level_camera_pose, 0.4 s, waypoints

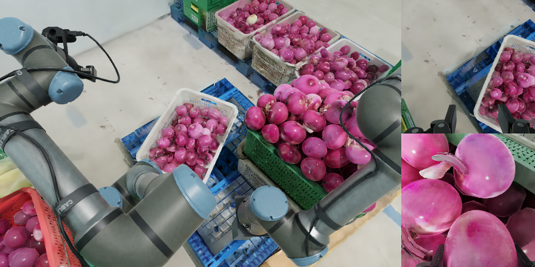R 722 812 534, -64 77 -7, 74 58 -36, 70. L -395 586 554, 0 89 46, 100 -1 2, 50. Camera 1496, -1 87 50, 100 1 0
R681703384436577493574558464070 L401646389500589546600499502050

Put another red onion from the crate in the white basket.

R683694385436577493574558464030 L401646389500589547600499502050
